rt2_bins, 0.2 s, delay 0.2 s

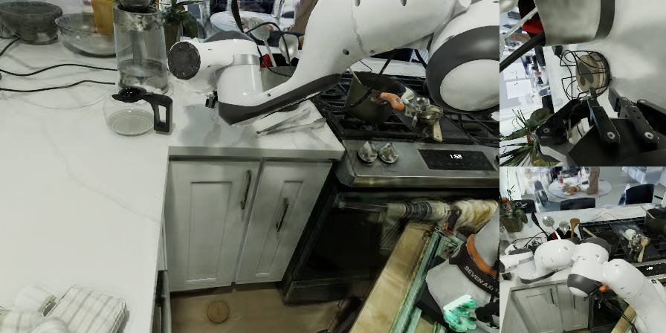R 780 44 75, 42 -76 -50, -25 44 -87, 27. Camera 215 635 445, 44 -64 -63, -74 -66 15

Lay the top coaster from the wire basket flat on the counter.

0 134 118 121 128 128 128 180
